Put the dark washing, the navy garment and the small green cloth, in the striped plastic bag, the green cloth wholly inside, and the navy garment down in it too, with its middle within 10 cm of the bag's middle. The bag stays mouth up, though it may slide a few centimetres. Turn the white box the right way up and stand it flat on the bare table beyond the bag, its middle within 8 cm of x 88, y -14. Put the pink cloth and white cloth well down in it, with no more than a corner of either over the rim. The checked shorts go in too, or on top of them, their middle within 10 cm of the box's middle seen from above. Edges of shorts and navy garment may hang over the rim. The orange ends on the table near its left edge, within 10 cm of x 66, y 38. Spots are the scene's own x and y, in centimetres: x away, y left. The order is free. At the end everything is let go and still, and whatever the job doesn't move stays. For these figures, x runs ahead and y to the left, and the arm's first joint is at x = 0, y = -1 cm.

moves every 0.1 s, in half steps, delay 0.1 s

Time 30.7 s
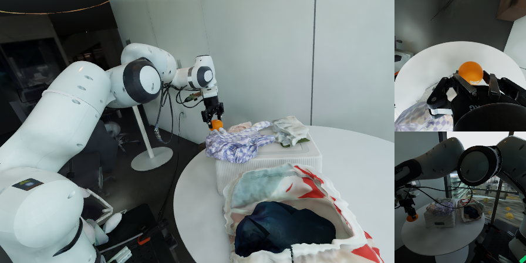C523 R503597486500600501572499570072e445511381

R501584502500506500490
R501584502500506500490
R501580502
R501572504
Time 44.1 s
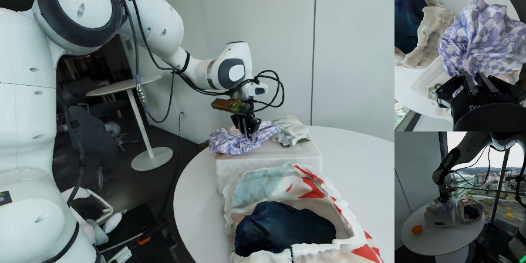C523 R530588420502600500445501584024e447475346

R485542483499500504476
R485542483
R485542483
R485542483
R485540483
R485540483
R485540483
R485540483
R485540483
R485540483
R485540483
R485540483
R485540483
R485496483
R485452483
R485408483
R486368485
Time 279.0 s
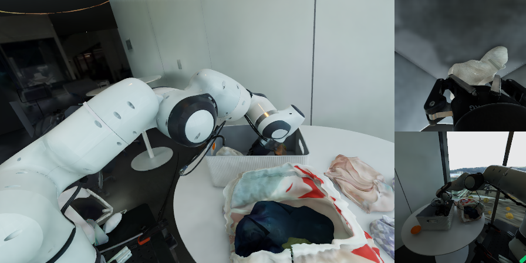C523 R524633438440576525462501408087e479528357

R531578469491496488500
R527578470491496488500
R525578471490496486500
R524578471490498486500
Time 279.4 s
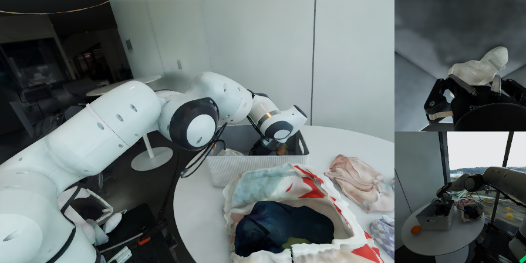C523 R525633438440575526462501407087e479530356

R523578469490498486500
R523578469490498486500
R523578469490498486500
R521560476490498486500
R516540481490498486500
R511522487490498486500
R508504492490498486500
R510490491490498486500
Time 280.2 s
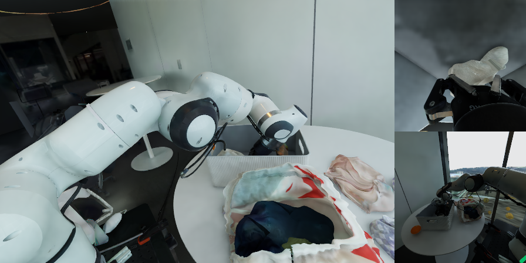C523 R525632438440575526462501407087e479530356

R513478488490498486500
R513466486491498488500
R512456484489498488500
R508442481482508480500
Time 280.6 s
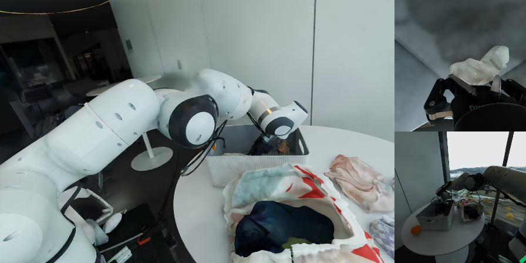C523 R527629439442577526462503407087e479528356

R503432481475520469500
R497420480469530461500
R488410476466534455500
R481424468470528462500
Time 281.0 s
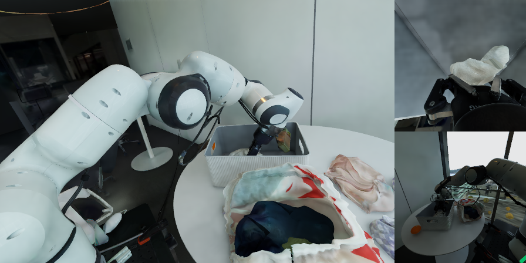C523 R531620441453584527454503411087e475516357

R480442462476522471500
R483470457482514480500
R491492459486510487500
R497504464489506488500
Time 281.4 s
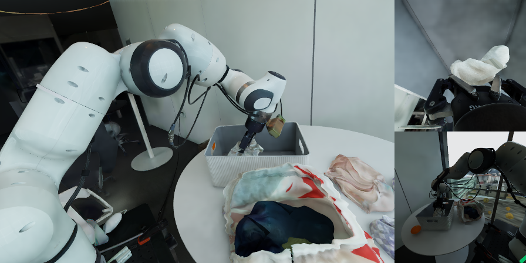C523 R528611441464590524447501415087e468501357

R501506471489506490500
R502502477491504490500
R501498481491504490500
R498496484494502491500
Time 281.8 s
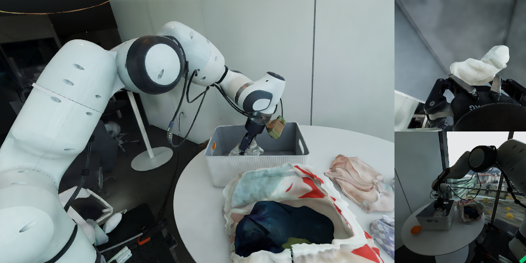C523 R529612438466591522446500416087e467499357

R495496489495502495500
R494500491
R498502494
R501506498
